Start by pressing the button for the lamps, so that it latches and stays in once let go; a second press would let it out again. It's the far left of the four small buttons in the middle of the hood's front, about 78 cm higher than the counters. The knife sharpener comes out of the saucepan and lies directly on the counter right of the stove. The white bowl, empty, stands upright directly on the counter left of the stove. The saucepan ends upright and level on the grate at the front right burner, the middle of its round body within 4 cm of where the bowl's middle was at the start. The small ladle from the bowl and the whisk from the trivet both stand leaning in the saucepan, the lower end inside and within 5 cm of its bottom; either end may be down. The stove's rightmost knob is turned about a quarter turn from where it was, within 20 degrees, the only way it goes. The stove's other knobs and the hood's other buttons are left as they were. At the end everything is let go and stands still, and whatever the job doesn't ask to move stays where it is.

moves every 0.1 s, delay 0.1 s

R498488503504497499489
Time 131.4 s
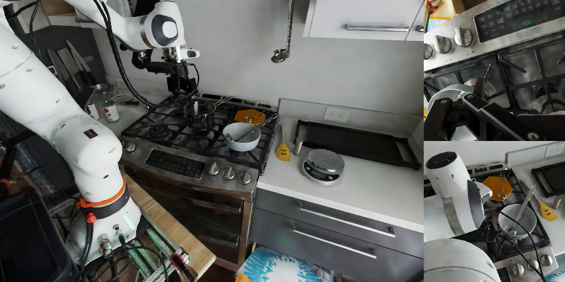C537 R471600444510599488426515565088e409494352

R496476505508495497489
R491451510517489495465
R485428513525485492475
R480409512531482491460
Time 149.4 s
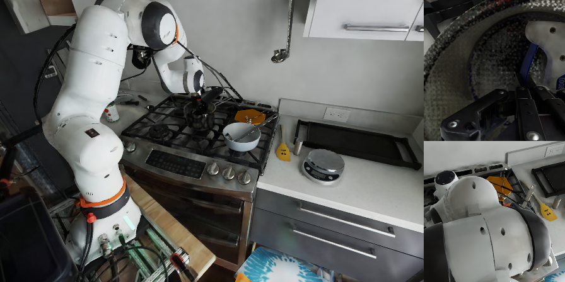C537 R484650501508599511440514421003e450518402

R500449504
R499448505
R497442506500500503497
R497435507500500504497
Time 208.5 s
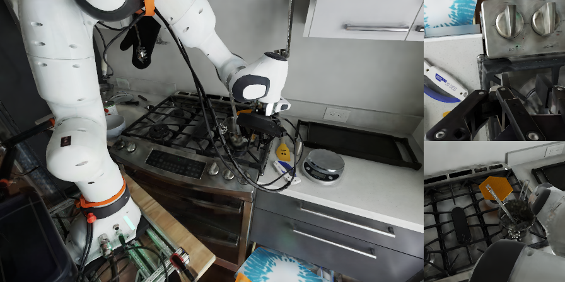C537 R537633407495599509411491545036e450501367

R476563469498494492500
R484557483499495494500
R494545495500497496500
R501535504500498497500
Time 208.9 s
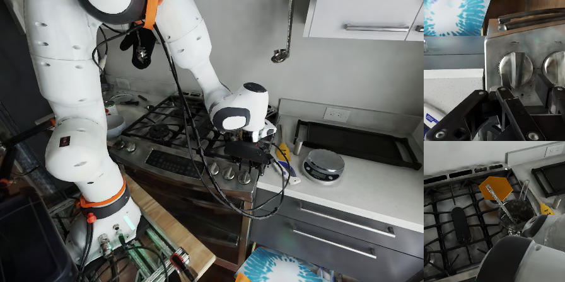C537 R530649398500600507408498540036e452502367

R502523507
R503515508
R503506506501499498495
R501501505501499498495
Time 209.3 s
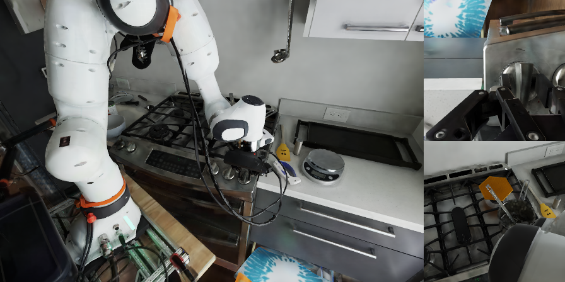C537 R530660398501600506408498539036e459507370

R498497502501500498490
R496497500500500498494
R496497500500500498488
R496498499500500498493
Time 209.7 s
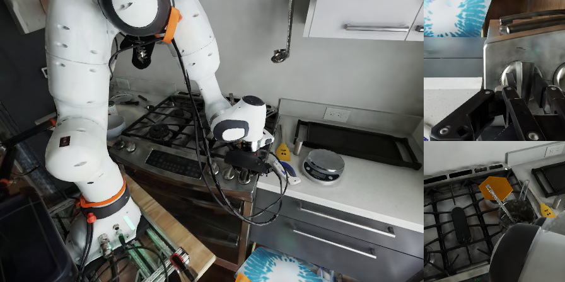C537 R530660398501600506408498539025e460507370

R496498499500500498488
R497498499500500498494
R496498499500500498481
R498498499500500497485
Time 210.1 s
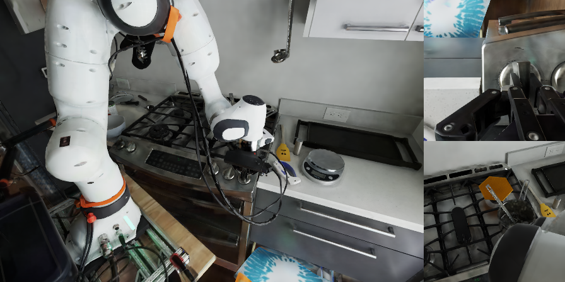C537 R530660398500600506408498539015e460507370

R498498499500500497485
R498498499500500497485
R498498499500500497490
R498498499500500497490
R498498499500500497490
R498498499500500497490
R498498499500500497490
R498498499500500497490
R498498499500500497490
R498498499500500497490
R498498499500500497490
R498498499500500497490
R498498499500500497490
R498498499499491494490
R498498499498481491490
R499498499496467486490
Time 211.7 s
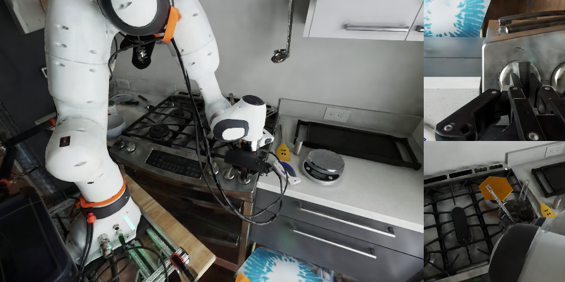C537 R530660398501600506407498536015e459507370

R499498499495458483490
R499498499494453481490
R500498499495451481490
R500498499495450482490
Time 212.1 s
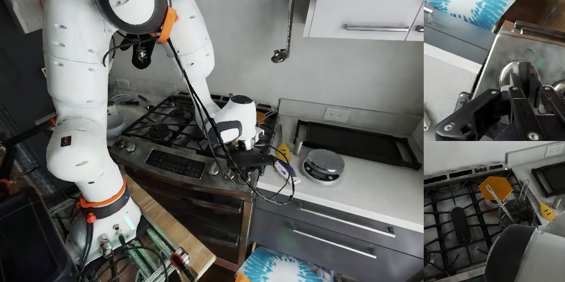C537 R530660398512599504401512498015e458506371

R500498499495449482490
R500499500495449482490
R501499500495449482490
R501499500495452483490
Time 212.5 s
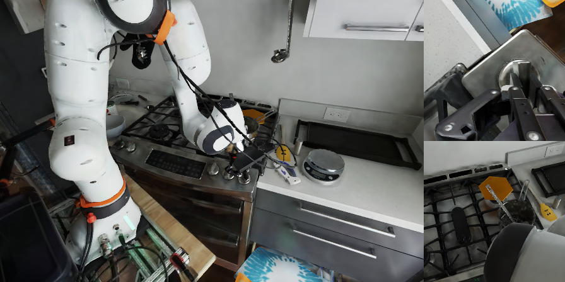C537 R530660398524597506414524455015e458506371

R501499500495455485490
R501499500496463488490
R501499501497469490490
R501499501499480493490
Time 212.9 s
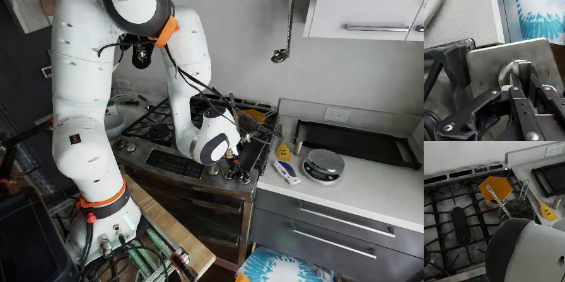C537 R530660399534593515450531419015e461509374

R502499501500488496490
R502499501500494498490
R502499501501496498490
R502499501501496498490
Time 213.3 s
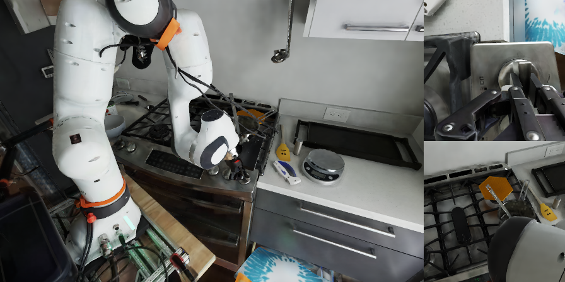C537 R530660399535592517460531414015e462509374

R502499501501496498490
R502499501501497499490
R502499501501497499490
R502499501501497499490
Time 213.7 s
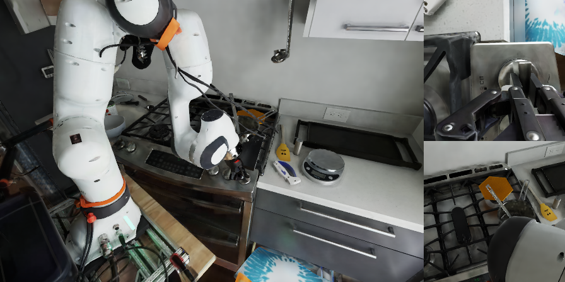C537 R530660399535592517461531413015e462509374

R502499501501497499490
R502499501501497499490
R502499501501497499490
R502499501501497499490
R502499501501497499527
R502499501501497499527
R501499501501497499527
R499499502501497499517
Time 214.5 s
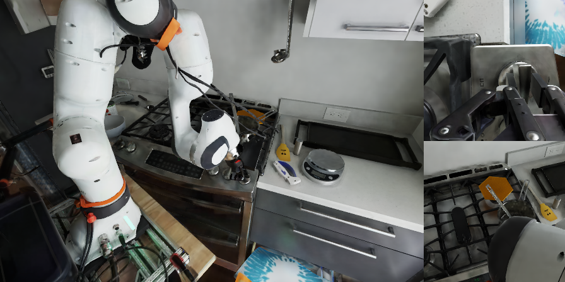C537 R531660398536592517461531413030e462510374

R494486499503500499505
R493473495505503498500
R494457488507507497500
R492444483508511496500
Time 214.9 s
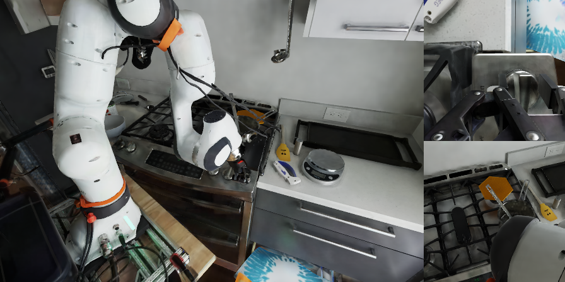C537 R533658397538591518463532413042e462509374

R488444483508511497500
R482449486507509498500
R478465492505506500500
R478478496503504501500
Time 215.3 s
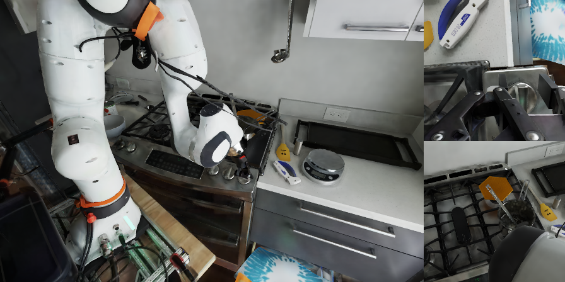C537 R536646392544588519458539418042e455504367

R480488499503503502500
R482493501502502502500
R484494501502502502500
R485494501502502502500
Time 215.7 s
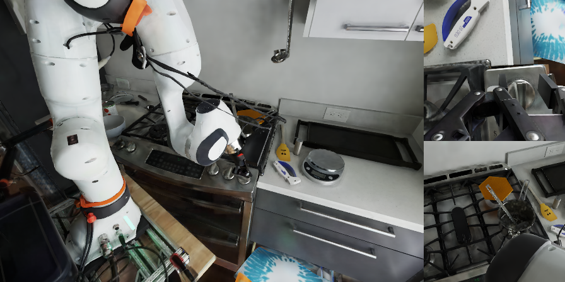C537 R535643391544587520457540419042e452501365

R486493501
R490492501
R494493500
R498495501
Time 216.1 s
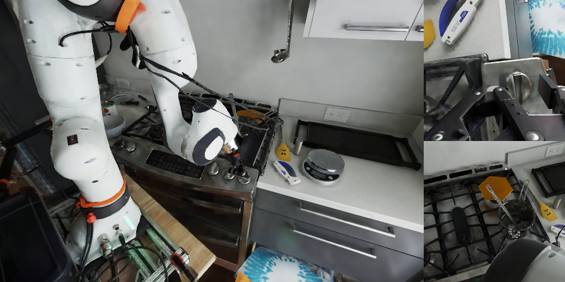C537 R531643391543588520455541420042e449500363

R500498501
R502501501
R502503501
R502503501
